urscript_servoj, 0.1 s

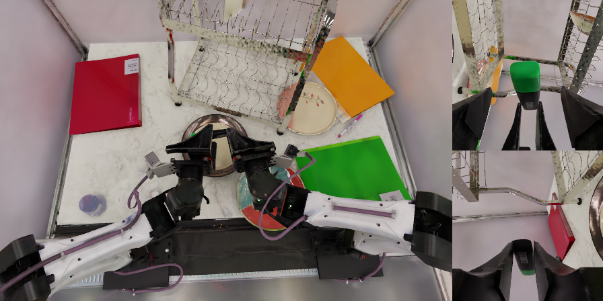R joints 68 85 40 35 60 99, 265 20 226, 98 15 -10, -10 -1 -99, 24. L joints -61 63 22 31 -56 -102, 262 82 217, 99 -8 -11, 12 5 99, 83. Camera 7 53 815, 35 -2 -94, -4 -100 1
servoj([1.1825, 1.4886, 0.6918, 0.6051, 1.0451, 1.7204]) # right
rq_move(182) # right
servoj([-1.0611, 1.1067, 0.3864, 0.5365, -0.9735, -1.7795]) # left
rq_move(3) # left

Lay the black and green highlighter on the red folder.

rq_move(255) # right
servoj([-0.9998, 1.1661, 0.3892, 0.6523, -0.8915, -1.7917]) # left
rq_move(47) # left
